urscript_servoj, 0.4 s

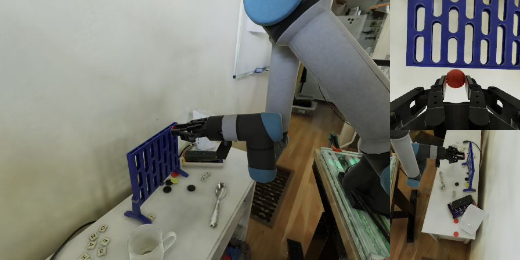R joints -195 -44 138 -261 -77 175, 568 47 269, 98 -2 -22, 1 100 -4, 30. Camera 323 548 525, 32 -85 -42, -93 -36 1
servoj([-3.3977, -0.7700, 2.4029, -4.5524, -1.3444, 3.0464])
rq_move(166)

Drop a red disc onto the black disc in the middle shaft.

servoj([-3.2960, -0.7003, 2.3044, -4.6440, -1.4624, 3.1110])
rq_move(255)
